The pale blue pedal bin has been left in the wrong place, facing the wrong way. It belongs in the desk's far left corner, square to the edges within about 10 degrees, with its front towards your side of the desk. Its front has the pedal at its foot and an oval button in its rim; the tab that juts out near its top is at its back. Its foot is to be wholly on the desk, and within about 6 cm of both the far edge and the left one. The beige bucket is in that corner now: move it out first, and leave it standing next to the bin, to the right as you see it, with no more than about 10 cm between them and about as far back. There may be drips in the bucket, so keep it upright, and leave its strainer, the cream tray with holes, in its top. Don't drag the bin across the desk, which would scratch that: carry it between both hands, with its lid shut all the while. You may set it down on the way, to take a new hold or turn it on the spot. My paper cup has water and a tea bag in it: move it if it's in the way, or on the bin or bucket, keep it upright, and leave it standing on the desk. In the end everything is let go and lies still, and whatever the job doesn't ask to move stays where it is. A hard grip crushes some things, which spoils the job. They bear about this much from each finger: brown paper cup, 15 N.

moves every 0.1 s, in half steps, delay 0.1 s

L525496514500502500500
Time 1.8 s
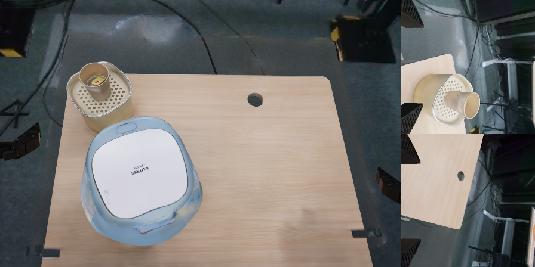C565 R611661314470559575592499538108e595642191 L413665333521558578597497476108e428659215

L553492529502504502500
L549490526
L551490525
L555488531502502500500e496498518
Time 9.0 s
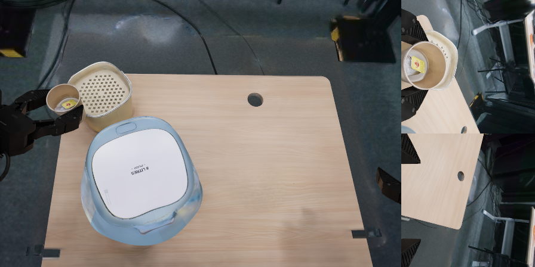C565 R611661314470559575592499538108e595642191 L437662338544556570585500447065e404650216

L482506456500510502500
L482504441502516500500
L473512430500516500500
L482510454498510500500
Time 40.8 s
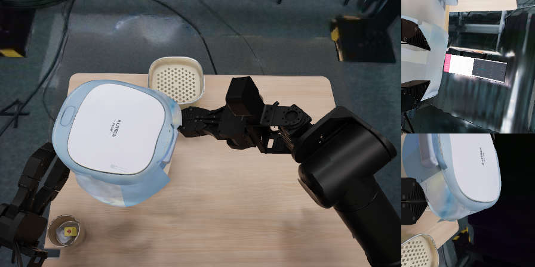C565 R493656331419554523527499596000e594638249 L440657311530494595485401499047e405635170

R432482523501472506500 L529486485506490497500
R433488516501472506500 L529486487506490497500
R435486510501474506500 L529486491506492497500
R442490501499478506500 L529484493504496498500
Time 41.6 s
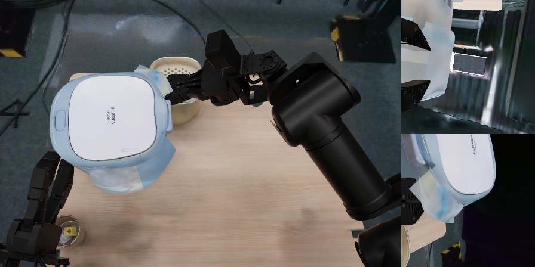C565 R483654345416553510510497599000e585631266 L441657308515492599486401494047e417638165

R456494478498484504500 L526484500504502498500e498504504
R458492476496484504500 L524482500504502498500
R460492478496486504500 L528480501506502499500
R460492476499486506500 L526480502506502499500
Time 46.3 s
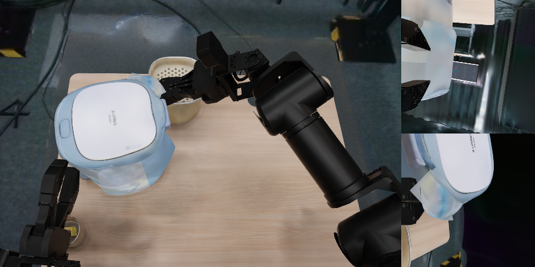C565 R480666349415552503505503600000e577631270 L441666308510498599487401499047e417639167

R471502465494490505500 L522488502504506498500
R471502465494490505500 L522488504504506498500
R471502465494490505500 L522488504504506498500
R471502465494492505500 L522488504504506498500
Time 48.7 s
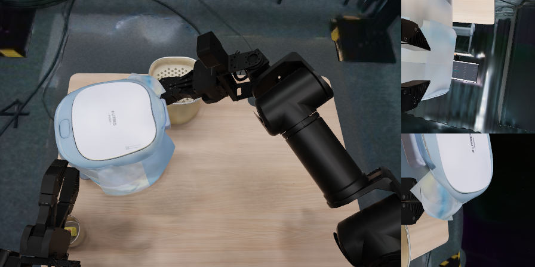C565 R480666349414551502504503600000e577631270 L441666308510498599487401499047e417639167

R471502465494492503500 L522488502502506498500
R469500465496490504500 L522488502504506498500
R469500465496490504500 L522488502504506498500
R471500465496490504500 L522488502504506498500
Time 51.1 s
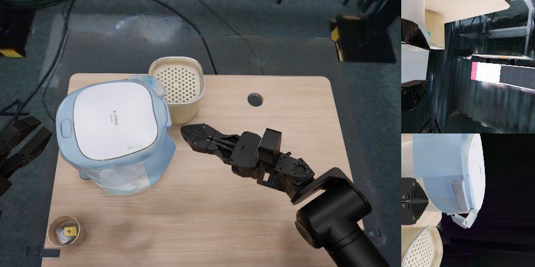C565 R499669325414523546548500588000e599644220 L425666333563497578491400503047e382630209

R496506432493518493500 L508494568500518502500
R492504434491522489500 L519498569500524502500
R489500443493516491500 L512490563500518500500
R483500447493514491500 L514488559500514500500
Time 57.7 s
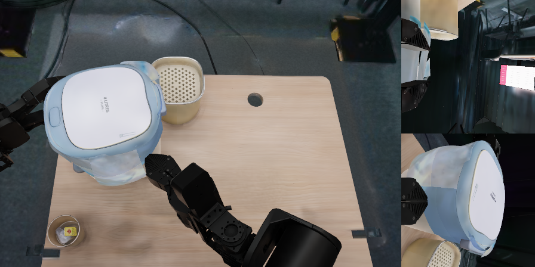C565 R483659308441548564573499568000e578654216 L441655347577499564495400505047e385632228

R491474507505500506500 L541500470500514496500
R491474507505500506500 L541502470498512496500
R491474507505500508500 L541502470498512496500
R491474507505500508500 L541500470500514496500
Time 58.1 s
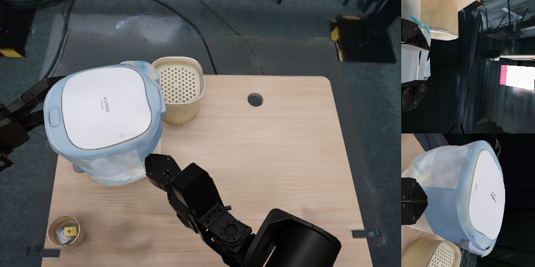C565 R483660308441549564573499568000e578654215 L441656347577499564495400505047e385632228

R491474507505500506500 L542500472500514498500
R491476507505500506500 L543502470498514498500
R491474507505500506500 L541504470498512496500
R491474507505498506500 L541502470500512496500
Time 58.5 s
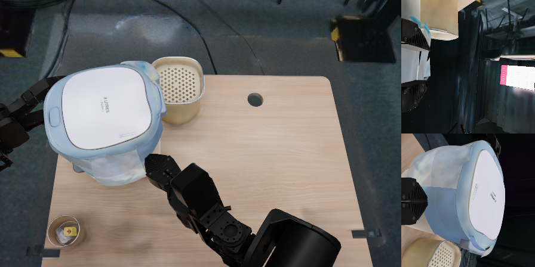C565 R483660308441548564573499568000e578654215 L441655347577499564495400505047e385632228

R491474507505498506500 L541500470500512496500
R491472507505500506500 L542500472498514496500
R493474509505500506500 L544502472498514496500
R491474507505500508500 L542500472500512496500
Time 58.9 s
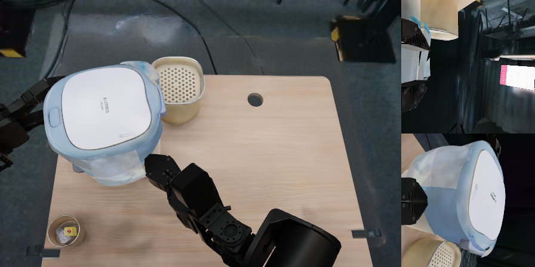C565 R483660308441549564573499568000e577654216 L441655347577499564495400505047e385632228

R491474507505500508500 L541502470500512496500
R491476507505500506500 L543502470498512496500
R493476507505500506500 L543502470498514498500
R493476507505500506500 L543502470500514498500
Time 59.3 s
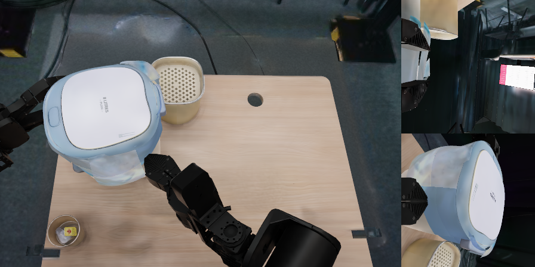C565 R483659308441548564573500568000e577654215 L441655347577499564495400505047e385632228

R493474507505500506500 L541500470500514496500
R493474507505500506500 L541502470498514496500
R493474507505500506500 L541504470498514496500
R493476509505500506500 L541504470498512496500
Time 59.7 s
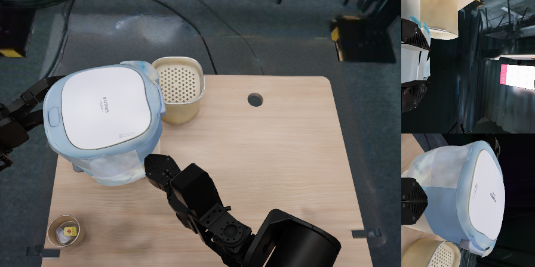C565 R483659308441548564573500568000e577654215 L441655347577499564495400505047e385632228

R493476509505500506500 L541504470498512496500
R491476507505500506500 L543502470498512496500
R491474507505500506500 L544500472500514498500
R491474507505500506500 L542500472500514498500
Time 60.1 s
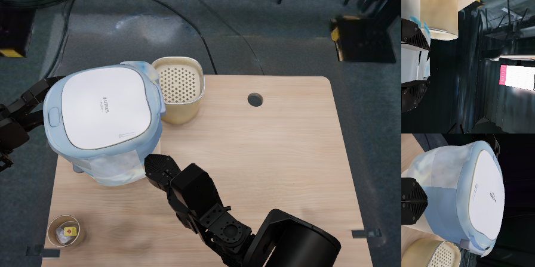C565 R483659308441548564573500568000e577654215 L441655347577499564495400505047e385632228

R491474507505500506500 L541500470500514496500
R491474507505498506500 L541504470498512496500
R491474507505498506500 L541504470498512496500
R493474509505500506500 L541502470498512496500
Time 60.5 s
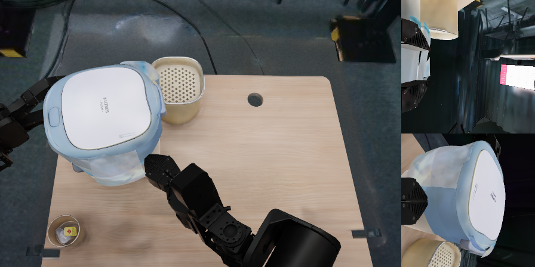C565 R483660308440549564573500568000e577654215 L441655347577499564495400505047e385632228

R493474511505500506500 L541500470498514496500
R493474509505500506500 L541500470500514496500
R493474509505500506500 L541500470500514496500
R493474509505500506500 L543502470498514496500
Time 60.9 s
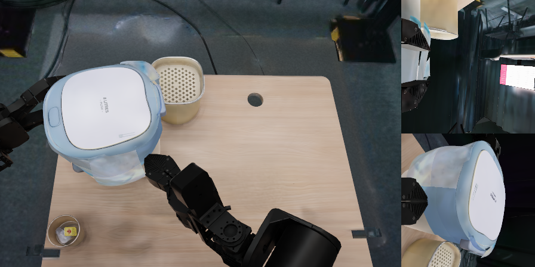C565 R483659308441549564573500568000e577654216 L441655347577499564495400504047e385632228

R493474509505500506500 L544502472498512496500
R491474509505500506500 L541502470498512496500
R491474509505500508500 L541502470500514496500
R491472509505500508500 L542500472500514496500
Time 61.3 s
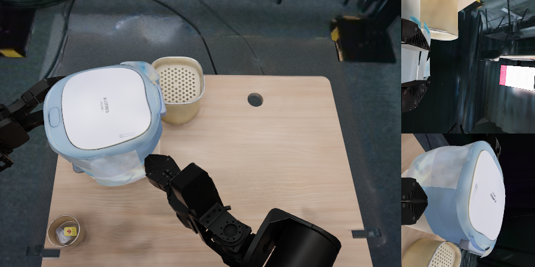C565 R483660308441549564573500568000e577654216 L441655347577499564495400505047e385632228

R493474507505500506500 L543502470498514496500
R493476507505500506500 L543504470498512496500
R493476507505500506500 L543502470498512496500
R493474507505500506500 L543502470498514496500
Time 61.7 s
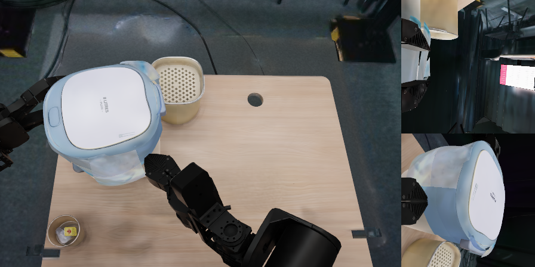C565 R483659308441549564573500568000e577654216 L441655347577499564495400505047e385632228

R493474507505500506500 L543500470500514498500
R493476507505500506500 L543500470500514498500
R491476507505500506500 L541502470498514496500
R491474507505500506500 L541502470498514496500
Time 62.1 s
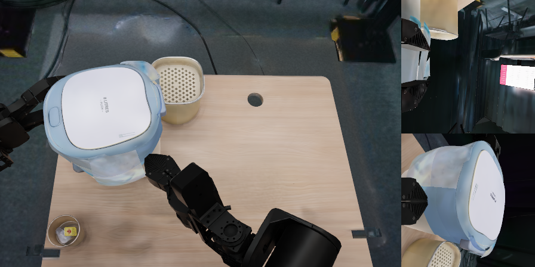C565 R483659308441549564573500568000e577654217 L441655347577499564495400505047e385632227

R488468521505496506500 L526500473498502496500
R485462536503494506500 L512496477498492496500
R485462554503494506500 L502498478496484496500
R484464564502492504500 L500498478495482494500
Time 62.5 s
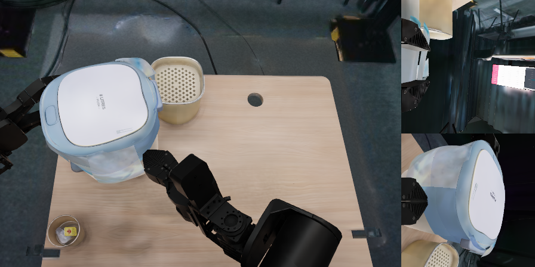C565 R482658312438549561571501571000e576654223 L437655348569500572494400506047e384632221

R483468570500490504500e494488589 L504500478495478494500
R479466572502490504500e499482595 L508498481497476494500
R479468576504490504500 L516496482500478496500
R473470571505488506500 L523492484502480496500
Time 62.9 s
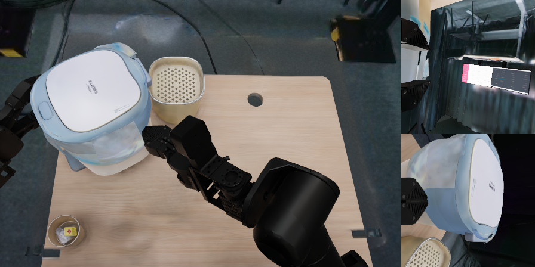C565 R481658326436552557567501574000e575651237 L428656349549501587491401506047e386635210

R468470569505486506500 L527490487502480496500
R462470568505486506500 L529490489502478496500
R463470538505488506500 L539488486502492496500
R459472532505486508500e507474548 L541488490504492496500
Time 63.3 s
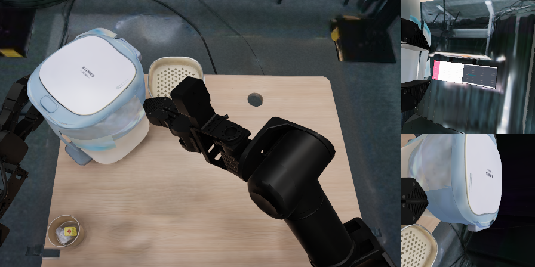C565 R481657341435552556565499576000e575646250 L424656349530501596489401504047e393641203

R447476535503482508500e503466556 L534488497504484498500
R449478551503482506500 L538492496502480496500
R443474552503480508500 L540490498502480496500
R446474527501484508500 L546488500504490496500
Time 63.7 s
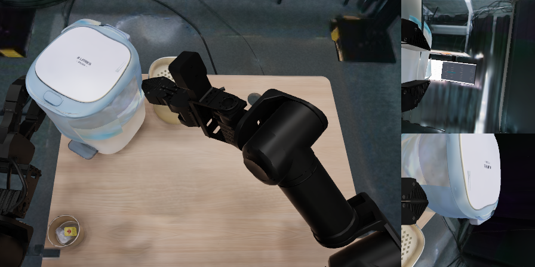C565 R478657354432552552559498581000e576640260 L420656349508501600490401502047e402648202

R444472525501484508500 L547488504504490496500
R433476530501480508500 L539486508504484498500
R439476518503484506500 L547486508504492498500
R439478518501484506500 L551486511504492498500
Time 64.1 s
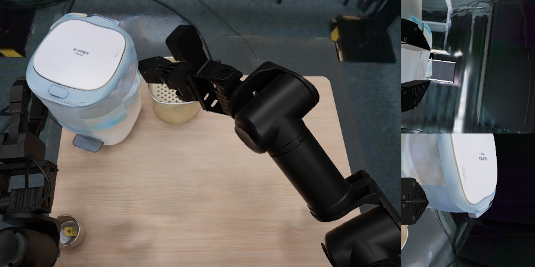C565 R475656365430551550557497582000e572634268 L420656350493500600489401500047e413654203

R428482523499480508500 L546490514504484498500
R436478520501484508500 L551490513504490496500
R435478510501484506500e473462537 L552488515504494498500
R430482505499482506500e473460535 L546488516502494500500e532510537
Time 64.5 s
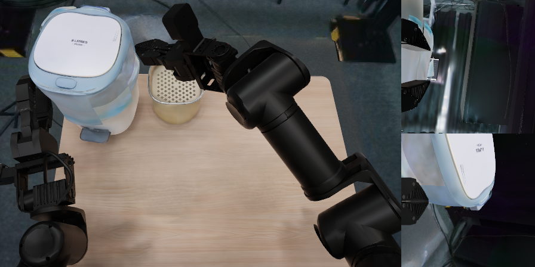C565 R472656375428551547553496585000e568628274 L419656350477500597489401498047e423657208

R434480504499482506500 L550490519502496500500e524506540
R437480496499482508500 L550488517504498500500
R440480482499484508500 L550490515
R442480479499486508500 L548488516504506500500e502500524
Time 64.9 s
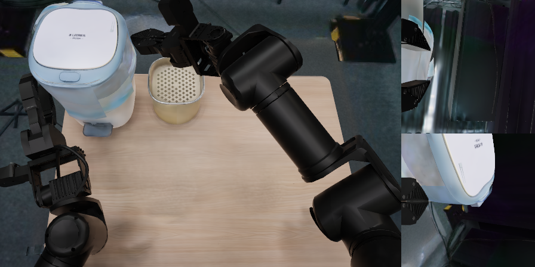C565 R470656381427551545551496586000e565623279 L420656351468500595489401497047e427658213

R438480478499486508500 L544486514504504500500e497498528
R440480480501486508500e483478514 L546486516502504500500
R442480477501486508500e487478515 L548486516502506500500
R446482477499486506500 L550488517504506500500
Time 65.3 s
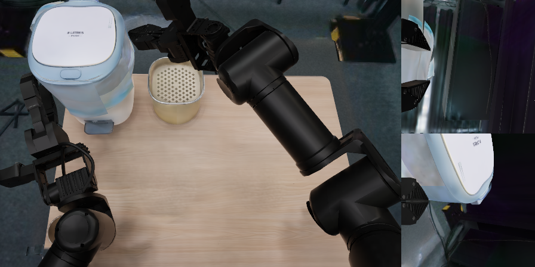C565 R468656383426550544549496587000e563620281 L419656351463500593489401496047e427658217

R448482477499486506500 L550490517504506500500e500498524
R441480475499484508500 L544488516504506500500e492496527
R441480473499486508500 L544484516504508502500
R445480469499488506500 L544486514502510502500
